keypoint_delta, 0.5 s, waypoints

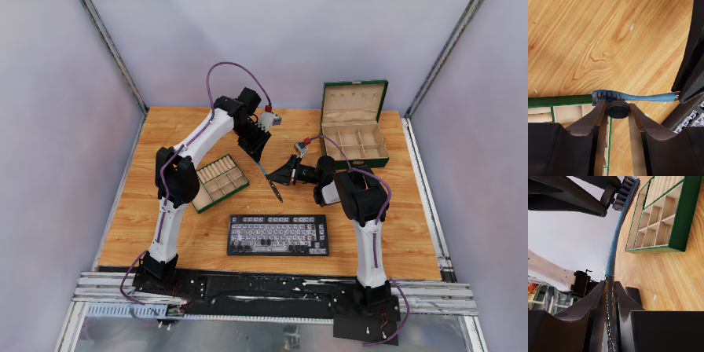R 0 857 509, -97 -4 26, 5 95 32, 8. L -46 829 572, 44 90 5, 58 -24 -78, 19. Camera 954, -2 86 51, 100 3 0

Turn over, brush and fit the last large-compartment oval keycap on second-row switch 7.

R500500500500508503500492497 L495503510482507513515492490
